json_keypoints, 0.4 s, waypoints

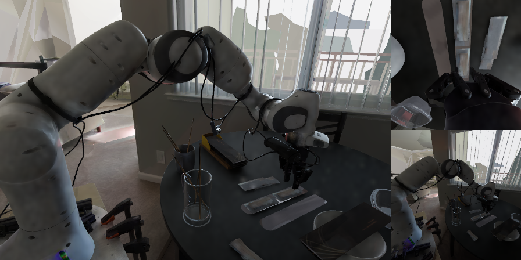R 733 -128 57, 1 -3 -100, 24 97 -2, 43. Camera 52 -504 562, 51 76 -39, 83 -56 1
{"arm": {"points": [731.6, -124.9, 177.4, 725.7, -158.7, 58.2, 740.6, -97.9, 56.7]}}

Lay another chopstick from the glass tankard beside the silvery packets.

{"arm": {"points": [647.2, -97.7, 282.3, 626.5, -138.1, 166.9, 668.5, -92.5, 160.3]}}
